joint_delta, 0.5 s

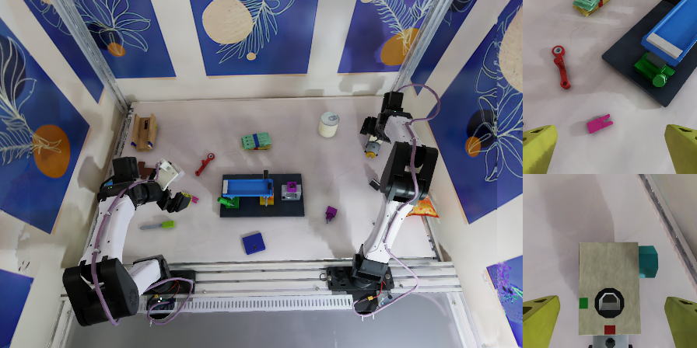R joints -14 120 95 -33 6 10, 504 -457 79, 46 -23 -86, -44 -90 1, 81. L joints 11 62 43 -43 40 51, 261 248 143, 47 -55 -69, -75 -66 1, 85. Camera -169 -15 949, 51 1 -86, -2 -100 -2

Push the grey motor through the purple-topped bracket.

R500518491518495492501 L500500500500500500501
